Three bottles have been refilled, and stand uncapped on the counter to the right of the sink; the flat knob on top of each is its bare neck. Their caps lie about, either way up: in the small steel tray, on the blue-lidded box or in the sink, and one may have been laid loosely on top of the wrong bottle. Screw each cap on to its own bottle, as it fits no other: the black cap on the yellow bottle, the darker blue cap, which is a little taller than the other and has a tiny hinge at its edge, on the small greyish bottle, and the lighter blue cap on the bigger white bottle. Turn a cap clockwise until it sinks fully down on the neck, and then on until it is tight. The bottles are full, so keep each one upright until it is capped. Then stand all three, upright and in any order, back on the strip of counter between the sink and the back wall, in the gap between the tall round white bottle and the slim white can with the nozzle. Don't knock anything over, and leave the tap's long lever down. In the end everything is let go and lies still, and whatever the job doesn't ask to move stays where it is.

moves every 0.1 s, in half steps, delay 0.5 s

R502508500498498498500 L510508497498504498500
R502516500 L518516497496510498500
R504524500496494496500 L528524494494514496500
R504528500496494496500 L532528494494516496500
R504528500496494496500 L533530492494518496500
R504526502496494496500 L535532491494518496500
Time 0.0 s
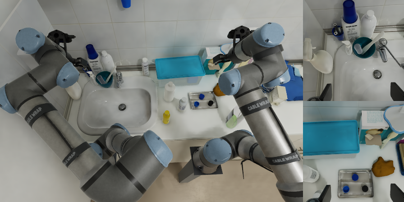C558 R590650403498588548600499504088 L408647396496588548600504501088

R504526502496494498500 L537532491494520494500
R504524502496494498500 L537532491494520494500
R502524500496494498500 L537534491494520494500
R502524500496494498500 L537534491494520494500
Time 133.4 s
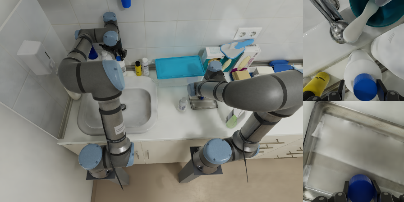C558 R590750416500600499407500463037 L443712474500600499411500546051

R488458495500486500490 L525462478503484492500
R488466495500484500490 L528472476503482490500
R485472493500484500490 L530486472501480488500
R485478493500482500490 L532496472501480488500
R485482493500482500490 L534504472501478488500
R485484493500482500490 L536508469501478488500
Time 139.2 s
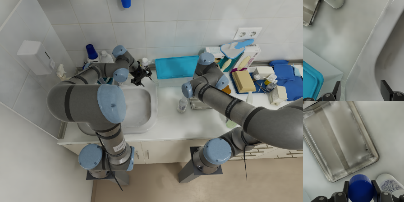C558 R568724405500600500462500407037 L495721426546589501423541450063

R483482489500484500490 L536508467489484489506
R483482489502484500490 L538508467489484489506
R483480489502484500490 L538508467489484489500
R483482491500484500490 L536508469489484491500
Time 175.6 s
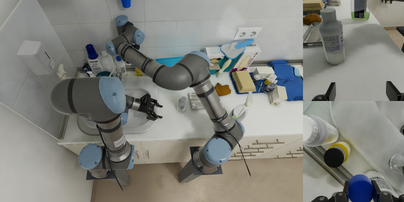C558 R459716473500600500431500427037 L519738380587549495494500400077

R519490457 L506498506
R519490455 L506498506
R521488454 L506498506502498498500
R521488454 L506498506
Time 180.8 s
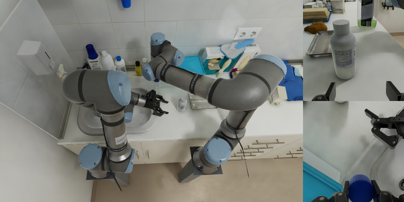C558 R510711426500600499423500437037 L529736387590544496495501400077

R534496473 L504498506
R534496473 L504500506
R534496473502504502490 L504500506
R536496471 L505500508
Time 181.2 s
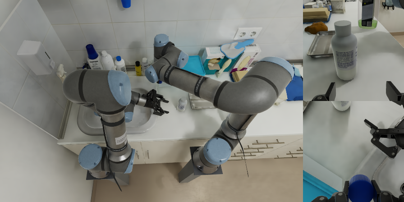C558 R515710422501600499422500438037 L530736387589545496495501400077

R538496471 L505498508500500502500
R538496469500504500490 L505498508
R538496469 L507498508
R538496469 L507498508
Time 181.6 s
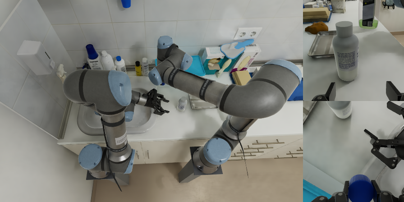C558 R519710418501600500421500439037 L530735388589545496495501400077

R534498472500504500490 L504498506
R534498472 L505498508
R536498471 L504500506
R538498471500504500490 L505500508498500502500
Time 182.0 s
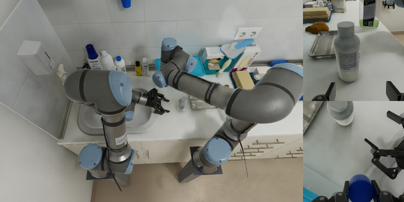C558 R523710415500600500420500440037 L531735389589545496495501400077

R538498471 L505500508
R540500469 L505498508
R540500469500504500490 L507498508
R540500469 L507498508
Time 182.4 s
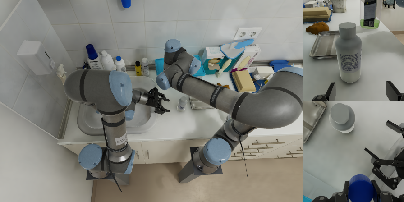C558 R527710412500600500419500441037 L531735390589546496495501400077

R534500473 L504498506
R534500473500504500490 L504498506
R534500473 L504498506
R536500471500504500490 L505498508500500502500
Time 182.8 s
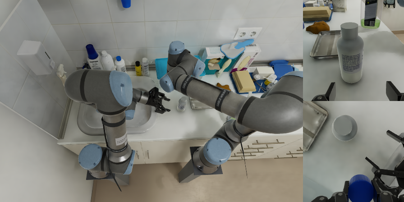C558 R532710408501600500419500442037 L532735391589546495495500400077

R538500471 L505500508
R536500471500504500490 L505500508
R534500473 L504500506
R532500476 L504500506
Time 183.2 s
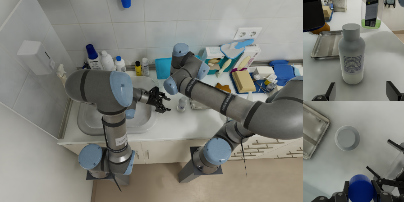C558 R536710405501600499418500443037 L533734391588546495495500400077

R529500478500504500490 L504500506
R527500480 L504498506
R523500482 L502498504
R519500485 L502498504
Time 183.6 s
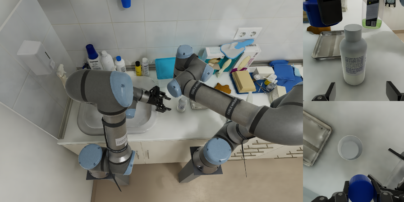C558 R541710402501600499417500444037 L533734392588547495495500400077

R517500485 L502500504
R517500487 L504500504
R515500487 L504500506500500502500
R515500489502502500490 L504500506
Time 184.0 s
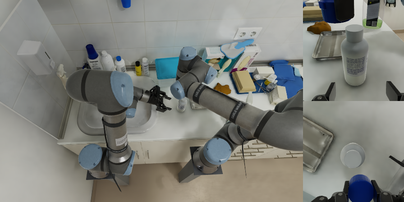C558 R544710399501600499416500445037 L534734393588547495495500400077

R513500489 L502500504
R513500491 L502500504
R511500491
R510500493 L502498504
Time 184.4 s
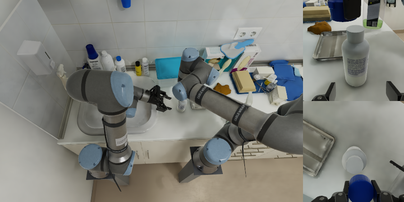C558 R546711397501600499416500446037 L534734393588547495495500400077

R510498493
R508498493
R508498493
R508500493 L502500502
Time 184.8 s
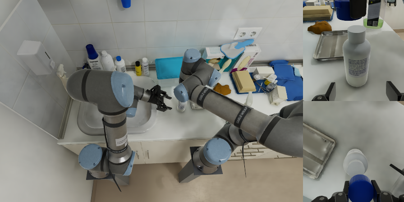C558 R547711396501600500416500446037 L534734394588548495495500400077

R508500495
R508500495
R508500495500502500490 L502500502
R508500495
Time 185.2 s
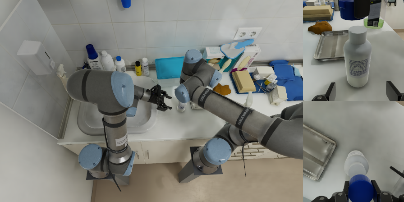C558 R548711395501600500416501446037 L535734394588548495495500400077

R508498495
R508498493 L500500502
R508498495
R506500496
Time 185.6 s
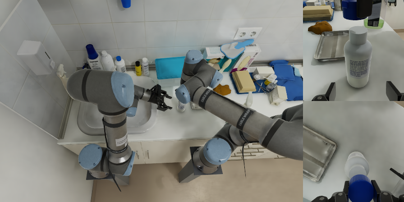C558 R549711395501600500416501446037 L535734394588548495495500400077

R504500498
hold
hold
hold
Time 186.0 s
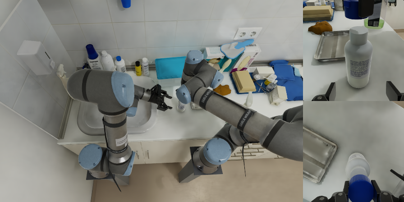C558 R550711394501600500415501447037 L535734394588548495495500400077

L510506499
L522512500
L532516500
L538520497
L542522497
L544524497
L544524497
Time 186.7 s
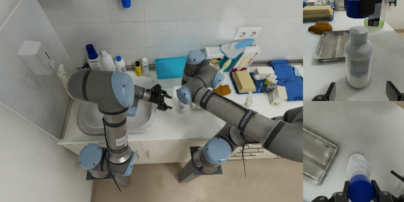C558 R551711394501600500415501447037 L536734394588548495495500400077

L540522497
L538520497
L534518498
L532516498
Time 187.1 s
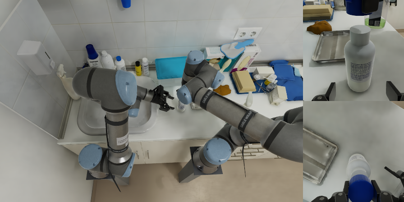C558 R551711394501600500415501447037 L540737394588548495495500400077

L530516498
L528514498
L524514498
L522512496
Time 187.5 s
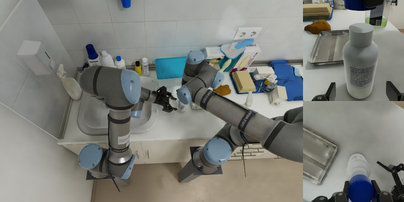C558 R551711394501600500415500447037 L545739394588548495495500400077

L520510497
L518510497
L516508499
L516508499
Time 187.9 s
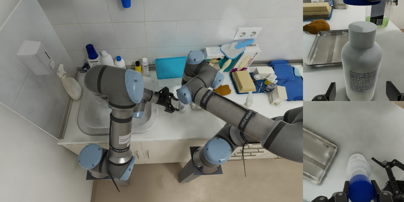C558 R551711394501600500415500447037 L548741394588548495495500400077

L514508499
L512506499
L512506499
L510506499
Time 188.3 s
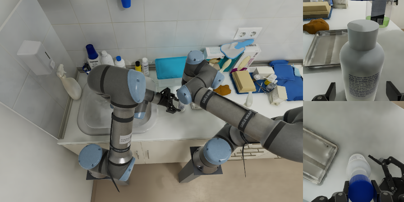C558 R551711394501600500415501447037 L551742394588548495495500400077

L510504497
L510504497
L508504497
L508504499
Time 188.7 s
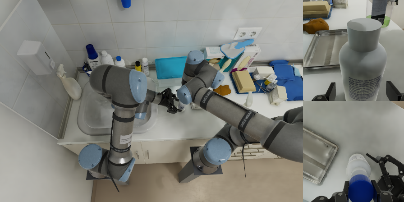C558 R551711394501600500415501447037 L552743394588548495495500400077

L508504499
L508504499
L508504499
L508504497
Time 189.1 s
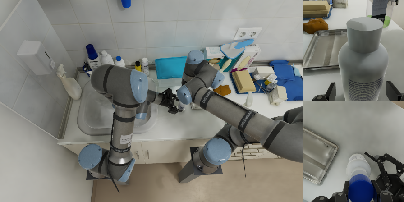C558 R551711394501600500415501447037 L553744394588548495495500400077

L508504497
L508504497
L506504500
L504502500
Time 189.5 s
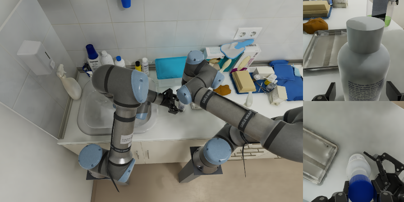C558 R551711394501600500415501447037 L554744394588548495495500400077

hold
hold
hold
L502500498500500502460
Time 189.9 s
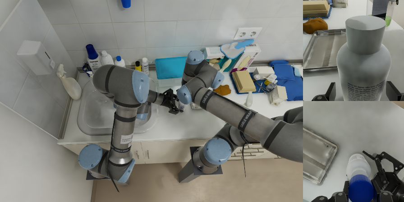C558 R551711394501600500415501447037 L555745393588548495495500400077

L502500498500500502460
L500500500500500502460
hold
L500498500500500500460
L500498500500500500460
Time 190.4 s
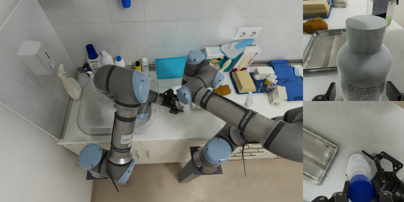C558 R551711394501600500415501447037 L555745393588548495495500400077

L500498500500500500460
L500498500500500500460
hold
hold
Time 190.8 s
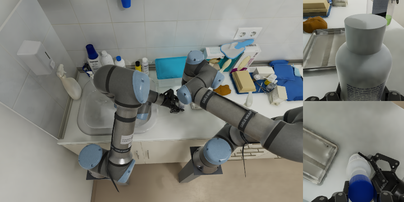C558 R551711394501600500415501447037 L555745393587549495495500400055

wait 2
R500506500
R500512500
R500516500
R500520500
R500522500
R500522500
R502520498
R502518498
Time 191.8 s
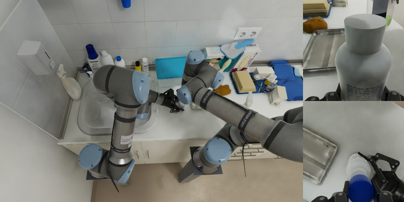C558 R550711394501600500415500447037 L555745393587549495495500400054

R502516498
R502516498
R500516500
R500514500
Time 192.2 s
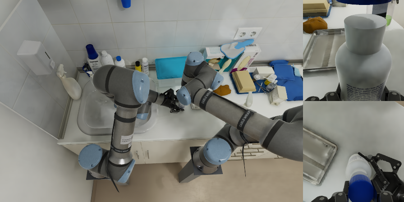C558 R550713394501600500415500447037 L555745393587549495495500400054

R500514500
R500512500
R502512498
R502512498
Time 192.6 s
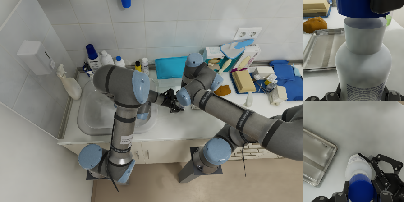C558 R550715394501600500415500447037 L555745393587549495495500400054

R502512498
R500512500
R500510500
R500508500
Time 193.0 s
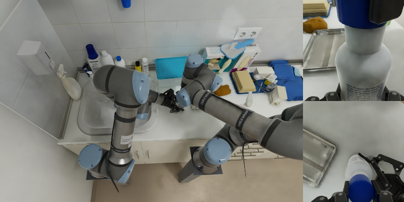C558 R550716394501600500415500447037 L555745393587549495495500400054

R500508500
R500508500
R500510500
R500510500
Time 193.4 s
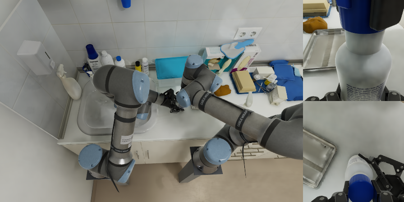C558 R550717394501600500415500447037 L555745393587549495495500400054

R500508500
R500506500
R502506500
R502504500
